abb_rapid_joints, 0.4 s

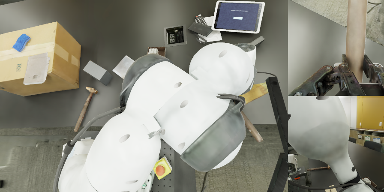R joints -43 47 -6 -104 -28 139 -52, 337 -487 115, -38 -15 -91, -46 89 4, 31. Camera 147 -203 954, 28 20 -94, 3 -98 -20
MoveAbsJ [-43.2,47.2,-5.6,-103.7,-28.4,139.5,-52.2], vmax, fine, tool0;
g_MoveTo 30.5;

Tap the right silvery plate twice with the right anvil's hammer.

MoveAbsJ [-48.5,59.2,0.4,-88.0,-17.7,135.9,-52.7], vmax, fine, tool0;
g_MoveTo 0.0;
